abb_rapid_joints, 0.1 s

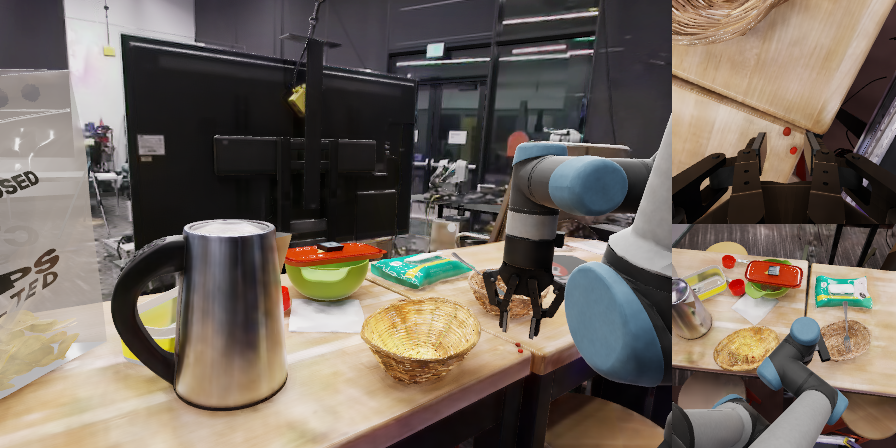R joints -215 -102 150 -138 -90 34, 300 -49 42, 0 0 -100, -94 -34 0, 34. Camera -40 606 324, 79 -59 -18, -60 -80 3
MoveAbsJ [-215.5,-102.4,150.1,-137.7,-90.2,34.4], vmax, fine, tool0;
g_MoveTo 34.3;

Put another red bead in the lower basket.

MoveAbsJ [-216.1,-100.7,150.9,-140.1,-90.2,33.9], vmax, fine, tool0;
g_MoveTo 34.5;
